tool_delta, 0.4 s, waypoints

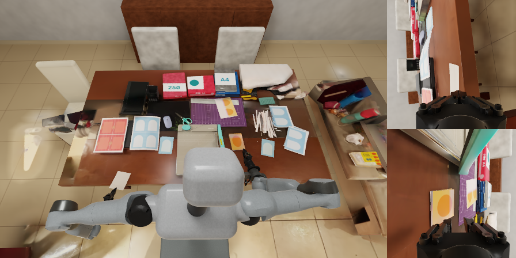R 355 1294 552, -11 44 89, -6 -90 43, 26. L -524 1367 308, 21 40 89, -9 92 -39, 2. Camera 1398, 0 87 49, 100 0 0

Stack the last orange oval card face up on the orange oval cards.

R500500500500500500501 L496435499499501500498
